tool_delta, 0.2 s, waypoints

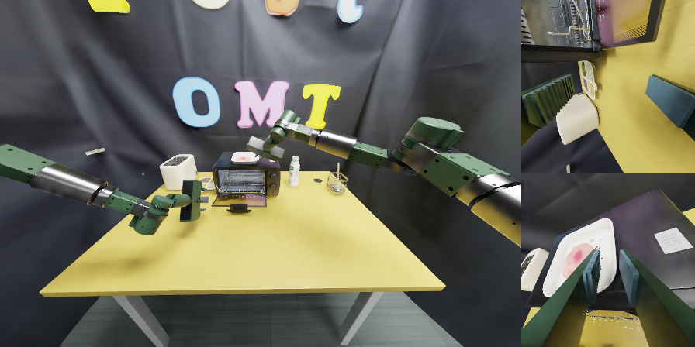R -10 252 714, -23 54 81, 92 39 0, 22. L -272 412 561, 1 57 82, -1 82 -57, 85. Base. Camera 491, 0 44 90, 100 0 0

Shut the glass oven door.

R479504445499500499499 L572500500500500499501 B500500498
